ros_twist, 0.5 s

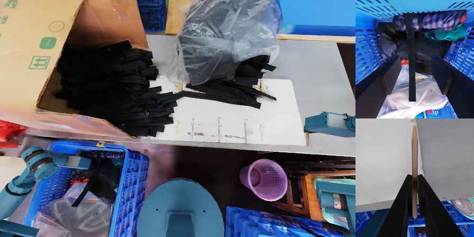R 525 -493 51, 11 -2 -99, -17 -98 0, 7. L 363 511 -167, -11 2 -99, -7 -100 -1, 45. Camera 376 11 633, 30 3 -95, 3 -100 -2

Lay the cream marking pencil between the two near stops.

right_twist: {linear: {x: 0.001, y: 0.078, z: 0.003}, angular: {x: 0.00, y: 0.00, z: -0.35}}
right_gripper: {position: 0.000}
left_twist: {linear: {x: -0.010, y: -0.067, z: 0.047}, angular: {x: 0.13, y: 0.11, z: -0.03}}
left_gripper: {position: 0.044}
